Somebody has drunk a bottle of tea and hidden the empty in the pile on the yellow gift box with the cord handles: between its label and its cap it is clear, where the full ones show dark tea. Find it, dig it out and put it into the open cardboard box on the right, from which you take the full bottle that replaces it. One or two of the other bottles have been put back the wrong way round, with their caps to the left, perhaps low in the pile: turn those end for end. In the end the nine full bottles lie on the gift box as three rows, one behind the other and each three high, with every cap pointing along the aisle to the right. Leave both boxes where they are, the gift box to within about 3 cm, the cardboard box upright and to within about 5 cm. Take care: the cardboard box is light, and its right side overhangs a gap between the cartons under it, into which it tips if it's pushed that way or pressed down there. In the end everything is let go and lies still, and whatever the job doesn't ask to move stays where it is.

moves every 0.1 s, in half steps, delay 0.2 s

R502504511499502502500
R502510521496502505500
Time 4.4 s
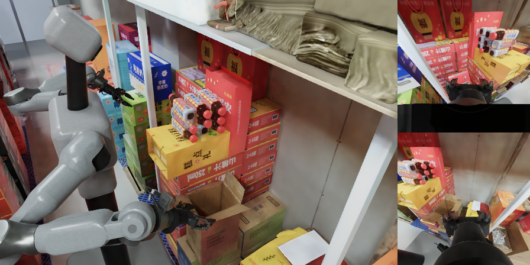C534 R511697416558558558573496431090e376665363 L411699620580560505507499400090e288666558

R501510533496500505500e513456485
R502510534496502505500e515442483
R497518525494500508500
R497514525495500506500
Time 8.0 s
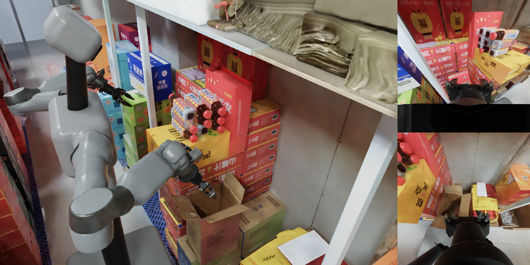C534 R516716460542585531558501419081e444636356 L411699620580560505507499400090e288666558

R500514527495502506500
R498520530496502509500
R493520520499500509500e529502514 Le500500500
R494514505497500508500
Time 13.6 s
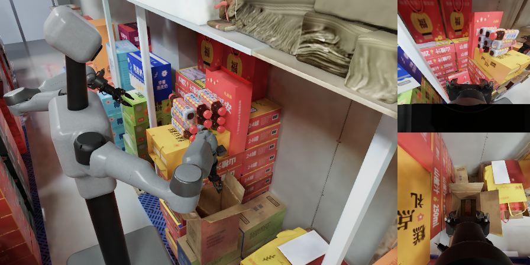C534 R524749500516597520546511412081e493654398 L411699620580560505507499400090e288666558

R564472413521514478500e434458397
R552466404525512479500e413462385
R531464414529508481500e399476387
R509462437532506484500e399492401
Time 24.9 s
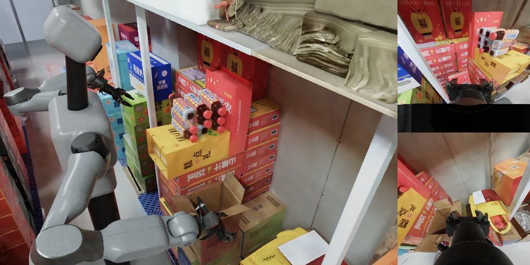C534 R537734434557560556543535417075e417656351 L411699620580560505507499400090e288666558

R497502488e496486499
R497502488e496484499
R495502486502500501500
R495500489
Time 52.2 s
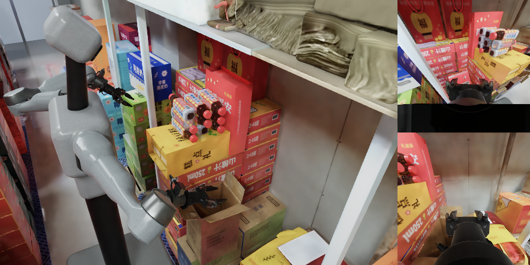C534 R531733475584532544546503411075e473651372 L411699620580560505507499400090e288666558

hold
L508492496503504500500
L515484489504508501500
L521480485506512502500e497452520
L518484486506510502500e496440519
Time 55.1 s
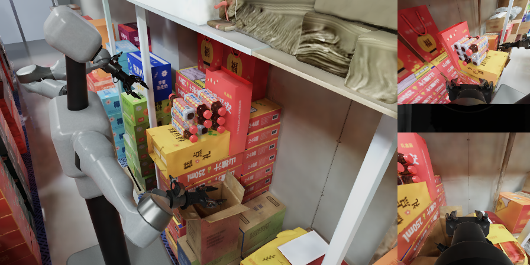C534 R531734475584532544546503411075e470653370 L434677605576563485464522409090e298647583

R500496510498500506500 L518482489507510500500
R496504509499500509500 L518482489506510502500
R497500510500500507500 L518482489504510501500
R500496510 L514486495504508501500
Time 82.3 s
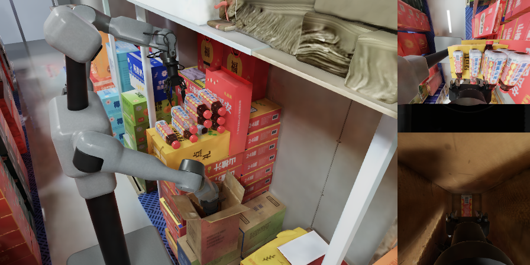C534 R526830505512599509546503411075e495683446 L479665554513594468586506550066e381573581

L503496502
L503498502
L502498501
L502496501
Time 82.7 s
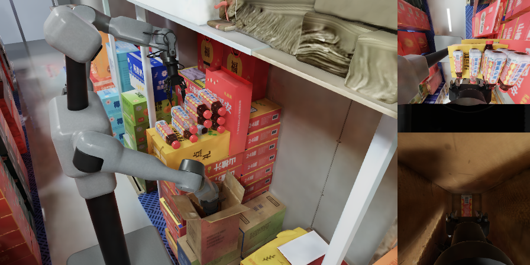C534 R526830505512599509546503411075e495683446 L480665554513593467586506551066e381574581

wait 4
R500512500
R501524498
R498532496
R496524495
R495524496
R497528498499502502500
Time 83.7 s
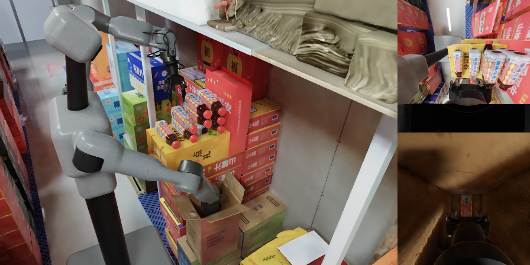C534 R526834505512599509546503411075e494686448 L480664554514593467586505551066e380574582

R496532495
R497528498
R497528498
R497530498
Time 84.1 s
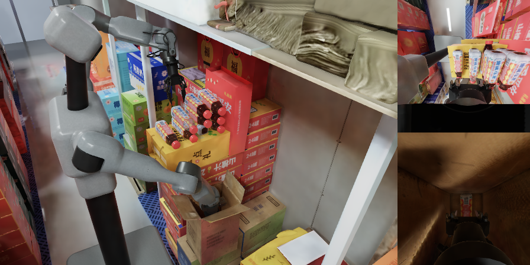C534 R527839505511599509545503411075e491690450 L480664554514593467586505551066e380574582

R496532495
R495526496
R495526496499502502500
R497530498
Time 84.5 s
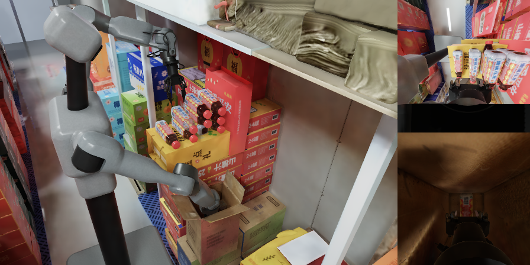C534 R527844505511599509545503411075e488694453 L480664554514593467586505551066e380574582

R497522498
R496514499
R497512498
R498510496499500502462
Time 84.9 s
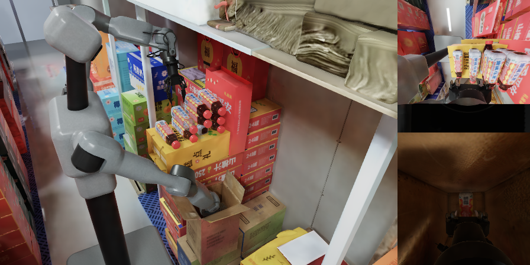C534 R527848505511599509544503410075e485698456 L480664554514593467586505551066e380574582

R496506495499500502462
R500504497500500500473
R497502498500500500481
R497502498500500500481
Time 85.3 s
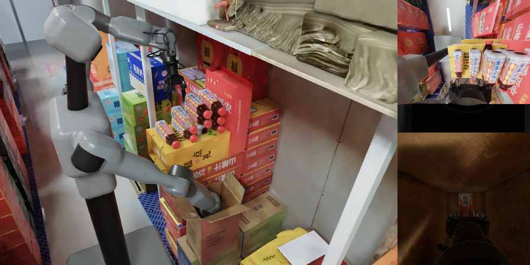C534 R527849505510599509544503410057e484699457 L480664554514593467586505551066e380574582

R498502499500500500481
R494478498
R492454497
R498432499
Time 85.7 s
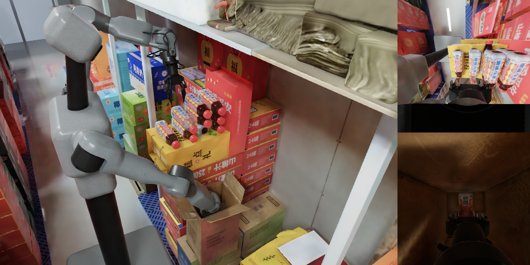C534 R526849504511599508544503410057e485698456 L480664554514593467586505551066e380574582

R512424501
R512450501
R510478503e509490481
R506494499e500502490
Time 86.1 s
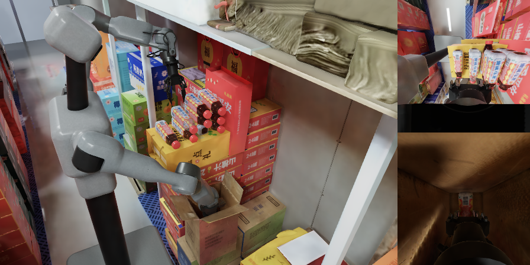C534 R525838504510599508544503410057e492690450 L480664554514593467586505551066e380574582

hold
hold
hold
hold
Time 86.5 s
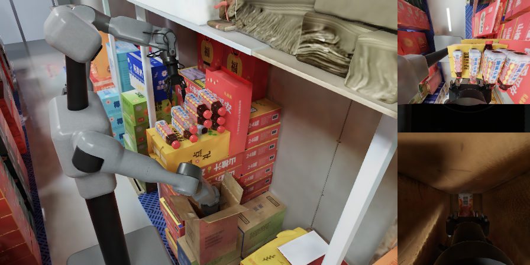C534 R526837504510599509544503410057e493688448 L480664554514593467586505551066e380574582

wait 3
R502488501
R502476501
R503468502
R505466504
R503470502
R503472502
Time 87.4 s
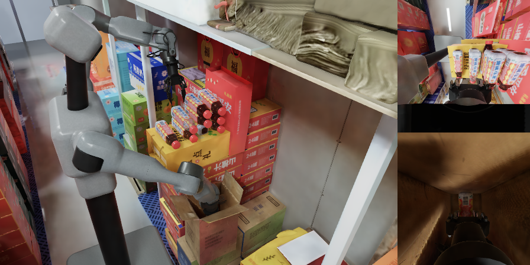C534 R525833504510599508544503410057e494686446 L480664554514593467586505551066e380574582

R503470502
R503468502
R503466502
R503468502
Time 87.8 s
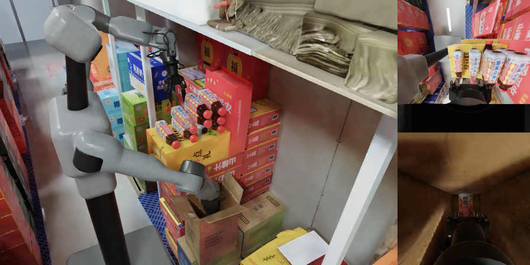C534 R525827504510599508544503410057e496681443 L480664554514593467586505551066e380574582

R503468502
R503468502
R503474502
R503474502
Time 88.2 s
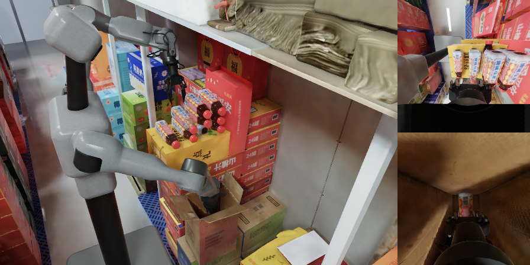C534 R525821504510599508544503410057e498677440 L480664554514593467586505551066e380574582

R503472502
R503468502
R503468502e509470494
R502468501e508470496
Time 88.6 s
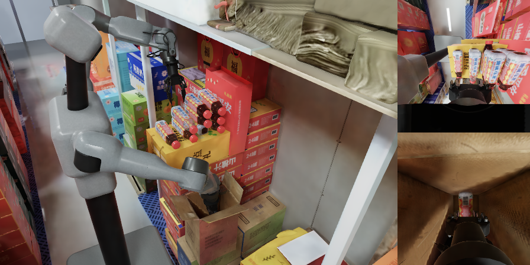C534 R525816504510599508544503410057e499673438 L480664554514593467586505551066e380574582

R503468502
R503468500
R503476500
R503476500
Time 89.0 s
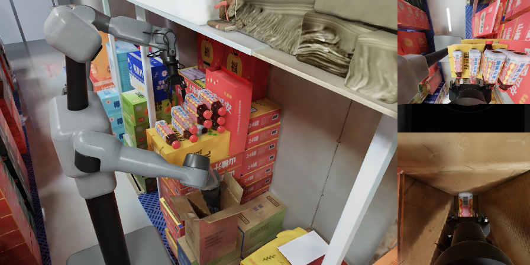C534 R525810504510599508544503410057e501668437 L480664554514593467586505551066e380574582

R502472501
R500468503
R502466504
R502468504
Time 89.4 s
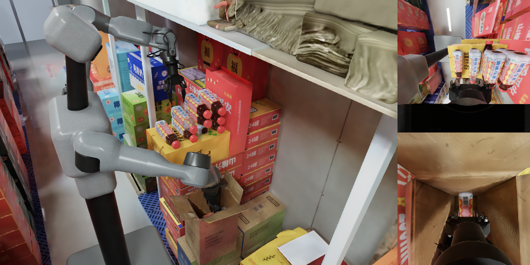C534 R525805504510599508544503410057e501665435 L480664554514593467586505551066e380574582

R503468502
R502468501
R502474501
R502474504
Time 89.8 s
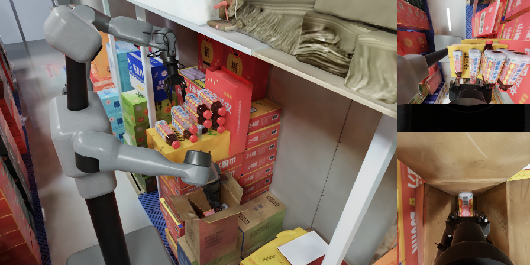C534 R525799504510599508544503410057e502662432 L480664554514593467586505551066e380574582

R500472503
R502468504
R503466502
R503466502
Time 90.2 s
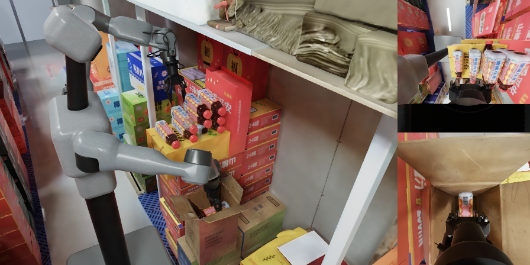C534 R525794504510599508544503410057e502658431 L480664554514593467586505551066e380574582

R502468504
R502468504
R500474503
R502474504
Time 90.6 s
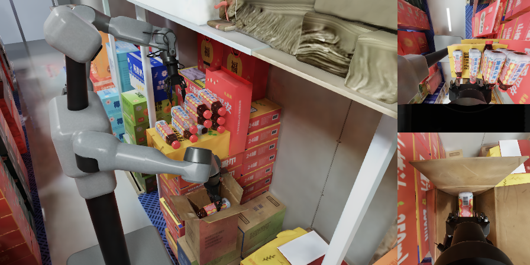C534 R526788504510599508544503410057e502655428 L480664554514593467586505551066e380574582

R500472503
R502466504
R503466502
R503468502e499492482
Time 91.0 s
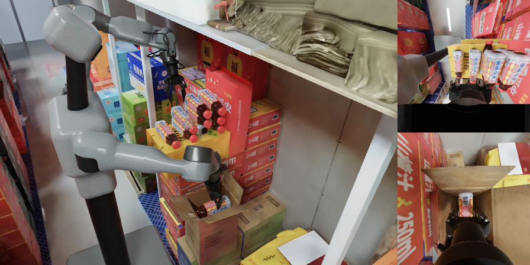C534 R525783504510599508544503410057e502652427 L480664554514593467586505551066e380574582

R503468502e499494482
R499468504
R500472503
R502472504
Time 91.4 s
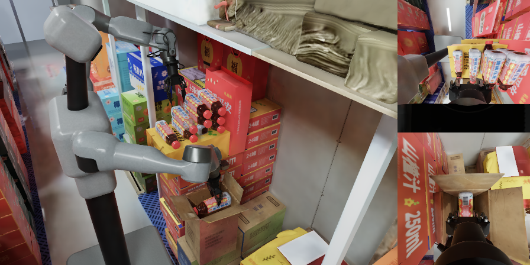C534 R526777504510599508544503410057e502650424 L480664554514593467586505551066e380574582

R503470502
R502468504
R502466504
R500466503
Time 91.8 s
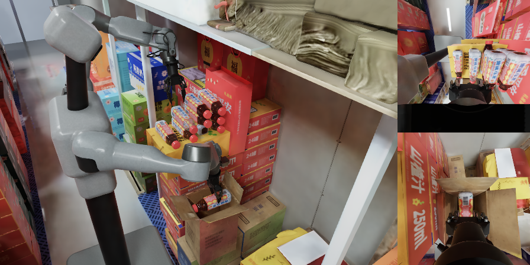C534 R526771504510599508544503410057e502647422 L480664554514593467586505551066e380574582

R502466504
R502466504e496496485
R502468504e496498485
R499472504
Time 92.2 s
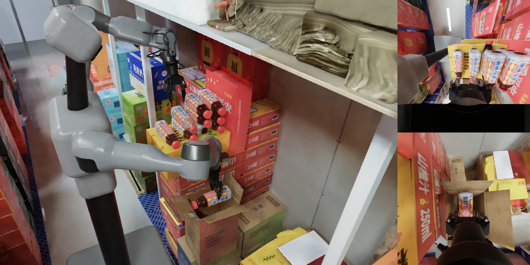C534 R526765504510599508544503410057e501645421 L480664554514593467586505551066e380574582

R499472502
R502466504503498500490
R502466504
R503466502
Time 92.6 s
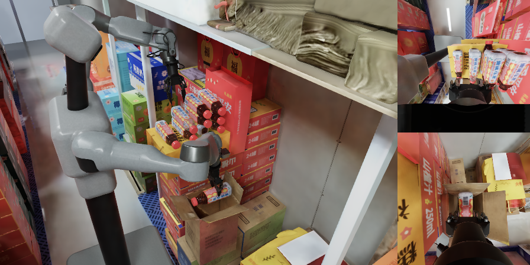C534 R525760504510599508544503410057e501644419 L480664554514593467586505551066e380574582

R502466504
R502466504
R502468504504500498490e496496485
R502470504504498498490e494500481
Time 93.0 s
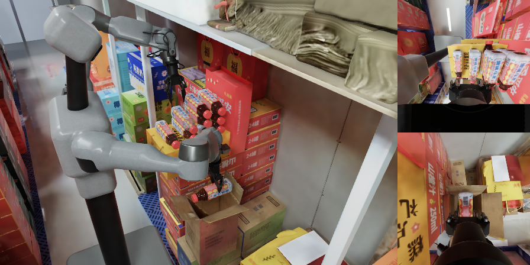C534 R526753504510599509544504410057e500641416 L480664554514593467586505551066e380574582

R502470504504496498490
R501470506507498498490
R502466504507498498490
R502466504507498498490
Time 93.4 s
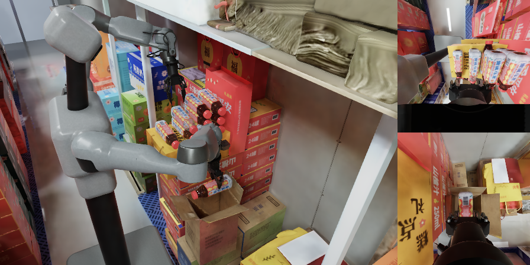C534 R525748504511599511546505411057e499640413 L480664554514593467586505551066e380574582

R504466505505496496490
R502466507505496496490
R502468507507498498490
R502468507510496497490
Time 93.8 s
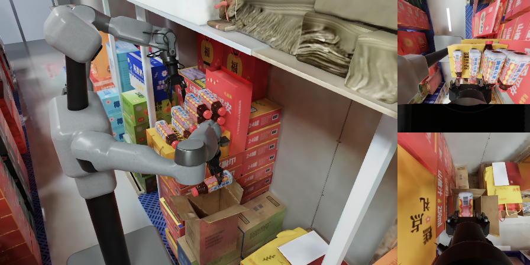C534 R525742505512598515548507413057e498638409 L480664554514593467586505551066e380574582

R502468507512494494490
R502466507512492494490
R501466506514492495490
R502466507514494495490
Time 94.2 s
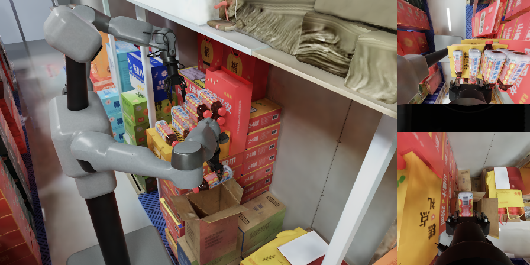C534 R526737506514597521551511415057e496637405 L480664554514593467586505551066e380574582

R502474504508496496490e487480481
R501474506511494495490e487478481
R502470507513492492490
R502468504515492493490
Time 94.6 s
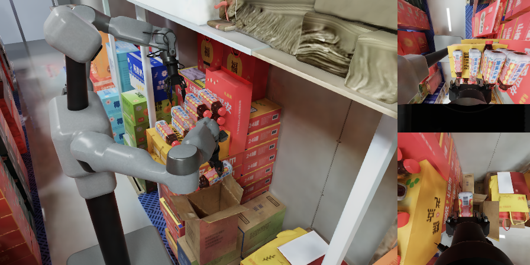C534 R525731507516594530556516419057e493636399 L480664554514593467586505551066e380574582

R502470504515492493490
R504474505511496495490
R501474506511496495490e484484478
R500470510515492493490e479482475
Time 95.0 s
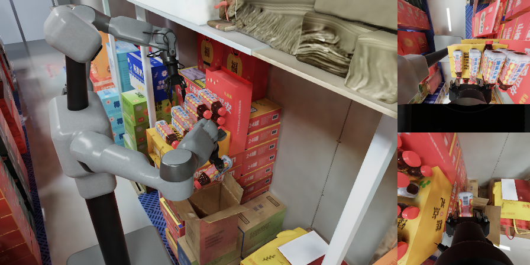C534 R525725508518590539562520424057e489635393 L480664554514593467586505551066e380574582

R504466505516492492490
R505468504515492493490
R502476504511494495490
R502474507511494495490e484490481
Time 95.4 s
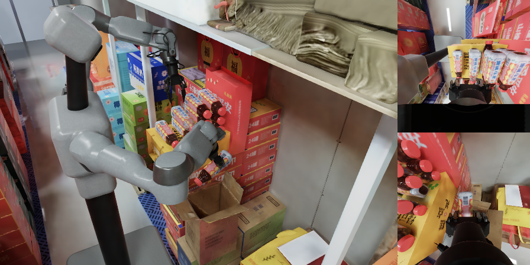C534 R525720509519585548567525430057e486634388 L480664554514593467586505551066e380574582

R501468508515492493490e481488479
R504464505515492493490
R504466505515494493490
R504476505511496495490
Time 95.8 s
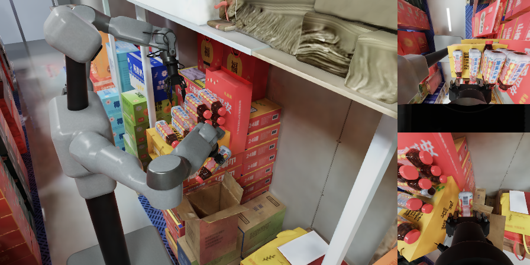C534 R525716511519581555572527436057e483633384 L480664554514593467586505551066e380574582

R502474507514494495490
R501468508515492493490e481494481
R502466507516492495490e480492480
R502464507515492493490
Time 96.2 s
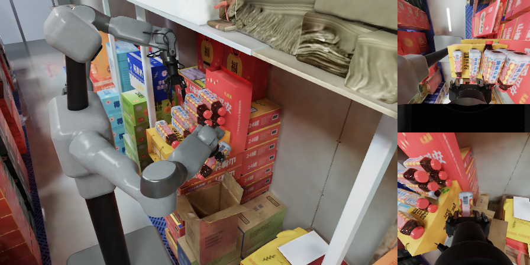C534 R525711511519576563576529442057e479635379 L480664554514593467586505551066e380574582

R505472504512496494490
R504474505514494495490
R500470507515492496490
R505468506515494493490e485498487
